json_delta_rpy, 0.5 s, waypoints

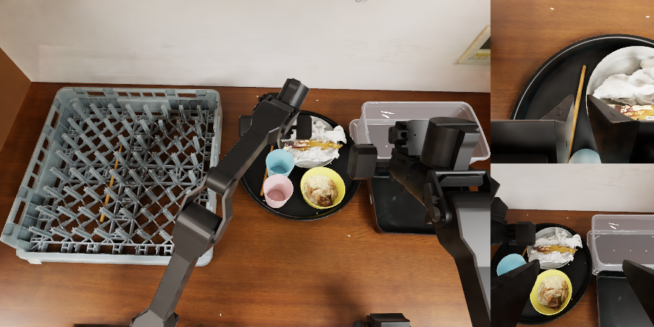R 349 -239 277, 76 1 -65, 0 -100 -1, 86. L 517 -38 89, 49 -5 -87, -3 -100 4, 14. Camera 56 40 805, 44 0 -90, 0 -100 -1

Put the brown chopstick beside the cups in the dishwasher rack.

{"right": {"position": {"x": 0.0, "y": 0.0, "z": 0.1}}, "left": {"position": {"x": -4.6, "y": 0.4, "z": -53.5}, "rotation": {"roll": -12.8, "pitch": 10.8, "yaw": -7.5}}}
